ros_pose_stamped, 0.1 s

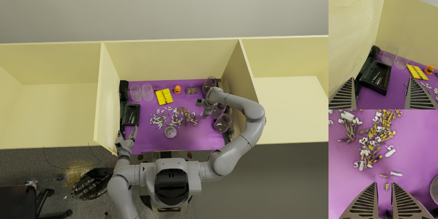R 480 -312 46, 1 0 -100, 92 -38 1, 33. L 348 265 157, 92 1 -39, 14 -94 30, 119. Camera -121 33 1352, 46 -2 -89, -4 -100 0
right_pose: {position: {x: 0.4799, y: -0.3116, z: 0.0457}, orientation: {x: 0.832, y: 0.555, z: 0.004, w: 0.002}}
right_gripper: {position: 0.0330}
left_pose: {position: {x: 0.3481, y: 0.2647, z: 0.1573}, orientation: {x: 0.820, y: 0.142, z: 0.547, w: 0.087}}
left_gripper: {position: 0.1191}

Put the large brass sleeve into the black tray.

right_pose: {position: {x: 0.4800, y: -0.3185, z: 0.0388}, orientation: {x: 0.832, y: 0.555, z: 0.001, w: 0.000}}
right_gripper: {position: 0.0343}
